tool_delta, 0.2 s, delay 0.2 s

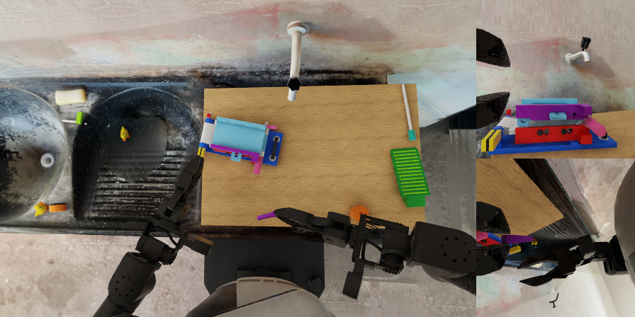R 38 732 -52, -91 36 22, -26 -89 38, 13. L -166 729 85, 44 -1 90, 0 100 1, 35. Camera 890, -9 99 12, 100 9 0

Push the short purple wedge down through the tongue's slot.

R481508539526528422487 L500500500500500500501
